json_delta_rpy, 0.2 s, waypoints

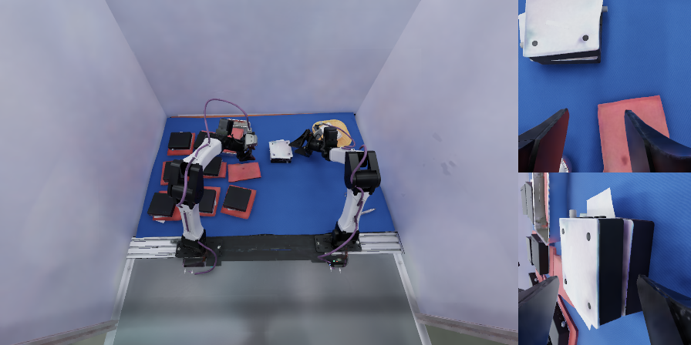R 478 -159 76, 56 72 -40, 3 -51 -86, 70. L 414 55 129, 8 -86 -50, -99 -1 -14, 51. Camera -140 45 955, 47 -1 -88, -4 -100 0

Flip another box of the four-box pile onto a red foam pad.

{"right": {"position": {"x": -0.1, "y": -0.2, "z": -13.9}, "rotation": {"roll": -0.3, "pitch": 0.5, "yaw": -2.0}, "grip": 0.83}, "left": {"position": {"x": 28.7, "y": -24.7, "z": -0.6}, "rotation": {"roll": -8.6, "pitch": 6.3, "yaw": -2.1}, "grip": 0.55}}
